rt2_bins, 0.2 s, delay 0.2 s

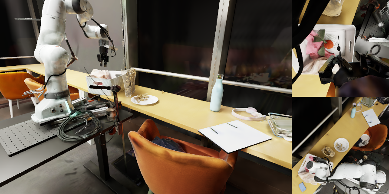R 496 267 262, -18 -6 -98, -92 -34 19, 59. Camera -306 -961 466, 70 62 -34, 66 -75 -1

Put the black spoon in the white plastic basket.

1 128 128 128 128 128 128 86
